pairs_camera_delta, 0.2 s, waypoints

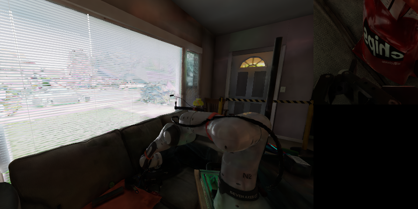R -22 704 1010, 10 98 -16, -97 6 -22, 88. Camera 894, -1 -99 -17

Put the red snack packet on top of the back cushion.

position x=+21 y=+0 z=+2 rotation rx=-0.6 ry=-0.7 rz=+1.1
